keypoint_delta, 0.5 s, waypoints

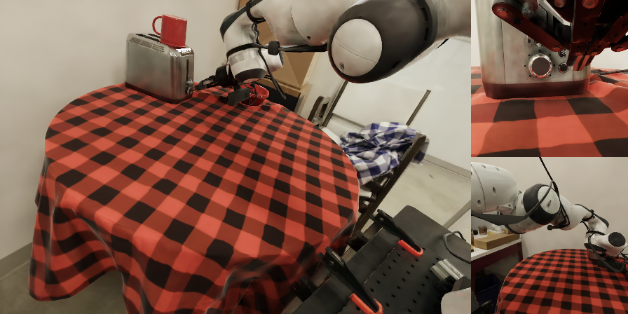R -83 289 875, -71 59 38, 48 1 88, 0. Camera 345, 12 54 83, 98 -22 0

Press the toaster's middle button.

R498498501498498497502498505
